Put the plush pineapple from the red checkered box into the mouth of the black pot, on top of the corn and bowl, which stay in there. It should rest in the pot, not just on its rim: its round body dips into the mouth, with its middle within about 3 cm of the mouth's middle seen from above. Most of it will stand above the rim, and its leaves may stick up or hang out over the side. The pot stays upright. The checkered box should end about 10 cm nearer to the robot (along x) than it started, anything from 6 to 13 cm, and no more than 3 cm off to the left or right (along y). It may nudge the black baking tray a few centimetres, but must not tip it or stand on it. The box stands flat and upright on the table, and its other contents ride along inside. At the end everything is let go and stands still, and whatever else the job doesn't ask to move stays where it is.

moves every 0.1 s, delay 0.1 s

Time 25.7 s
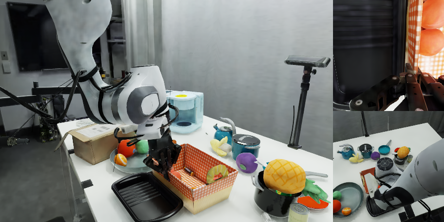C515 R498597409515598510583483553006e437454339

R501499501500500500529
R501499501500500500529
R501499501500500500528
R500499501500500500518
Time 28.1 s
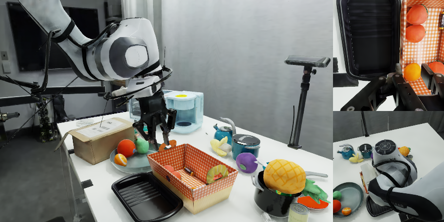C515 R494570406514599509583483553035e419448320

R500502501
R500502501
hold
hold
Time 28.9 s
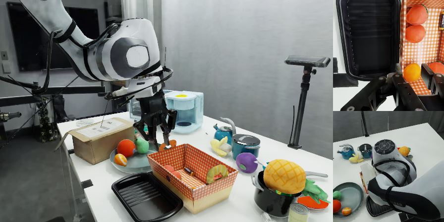C515 R494570407514599509583483553035e420448321

hold
hold
hold
hold
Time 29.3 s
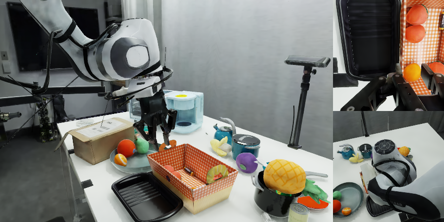C515 R494570407514599509583483553035e420448321

hold
hold
hold
hold
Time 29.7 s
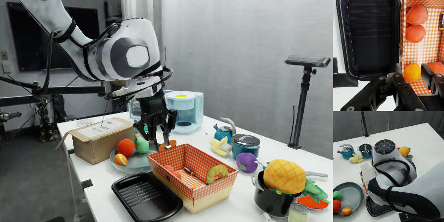C515 R494570407514599509583483553035e420448321

done
